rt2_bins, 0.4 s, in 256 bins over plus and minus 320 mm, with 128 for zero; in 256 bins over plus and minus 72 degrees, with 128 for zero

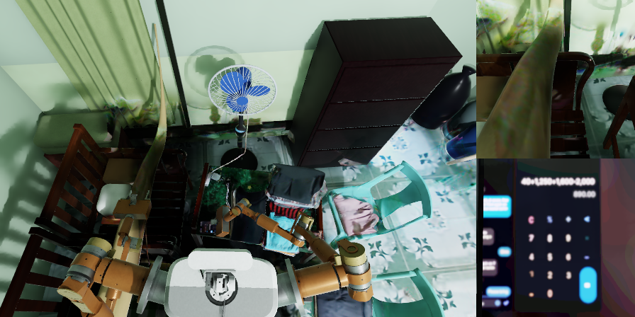R 347 79 86, -2 43 -90, 100 3 -1, 77. L 428 459 377, 94 0 -33, 0 -100 -2, 84. Camera -114 -35 1653, 51 -1 -86, 1 -100 2

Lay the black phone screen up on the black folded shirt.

0 129 125 130 128 128 125 146 128 128 128 128 128 128 1
